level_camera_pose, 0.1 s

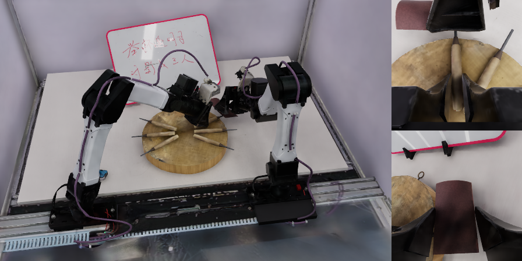R 106 976 1159, -63 31 71, 77 36 53, 66. L 33 977 1069, 64 64 43, 57 -1 -82, 15. Camera 1041, 0 69 72, 100 0 0
R526744540437531571577536553066 L508744517564564543557499418015

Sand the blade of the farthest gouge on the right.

R531748526436545562577540550046 L505750514559571539557497418000
